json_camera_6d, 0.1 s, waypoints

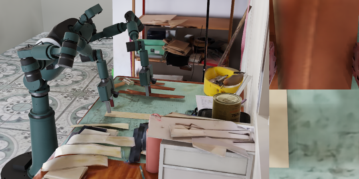R -120 90 1950, 17 92 35, -16 38 -91, 62. L 78 16 2213, 13 93 34, -25 36 -90, 39. Camera 891, 0 -92 -38
{"right": {"position": [-0.120, 0.090, 1.950], "rotation": [0.973, -0.095, -0.212, -0.163, 0.376, -0.912], "gripper": 0.062}, "left": {"position": [0.078, 0.016, 2.213], "rotation": [0.959, -0.026, -0.281, -0.253, 0.362, -0.897], "gripper": 0.039}}

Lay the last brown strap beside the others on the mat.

{"right": {"position": [-0.120, 0.090, 1.951], "rotation": [0.971, -0.108, -0.215, -0.160, 0.376, -0.913], "gripper": 0.061}, "left": {"position": [0.078, -0.010, 2.278], "rotation": [0.956, -0.033, -0.290, -0.259, 0.361, -0.896], "gripper": 0.021}}
